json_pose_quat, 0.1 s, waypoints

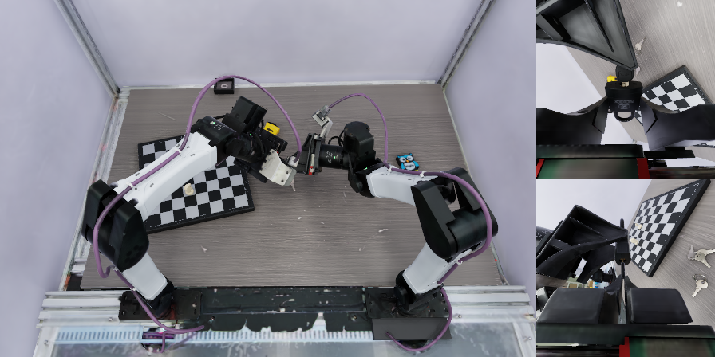R 309 -11 176, 26 95 -16, 48 -27 -84, 5. L 340 43 188, 29 -48 -83, -69 50 -52, 53. Camera -172 12 953, 49 2 -87, 0 -100 -3
{"right": {"position": [0.309, -0.011, 0.176], "rotation": [0.595, -0.752, -0.112, -0.260], "gripper": 0.005}, "left": {"position": [0.340, 0.043, 0.188], "rotation": [0.028, -0.411, 0.864, -0.289], "gripper": 0.053}}

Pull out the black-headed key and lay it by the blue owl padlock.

{"right": {"position": [0.298, -0.017, 0.174], "rotation": [0.632, -0.733, -0.061, -0.245], "gripper": 0.000}, "left": {"position": [0.334, 0.049, 0.183], "rotation": [0.022, -0.414, 0.867, -0.277], "gripper": 0.012}}
